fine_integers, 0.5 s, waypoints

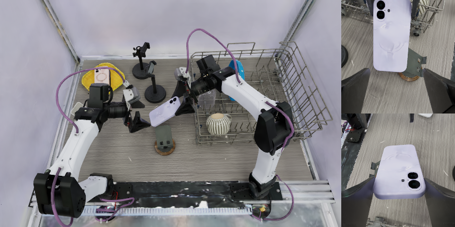R 302 19 211, -23 91 -35, 97 19 -15, 76. L 256 139 217, 26 -89 -37, -95 -31 7, 86. Camera -173 32 968, 50 1 -87, -1 -100 -1
30188,1879,21054,-13574,-14811,-7584,7588,25593,13916,21670,17578,-12178,11339,8589

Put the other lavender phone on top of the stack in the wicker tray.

29254,2069,22424,-13010,-14690,-7537,3542,25469,12846,20331,17602,-12157,11155,8684
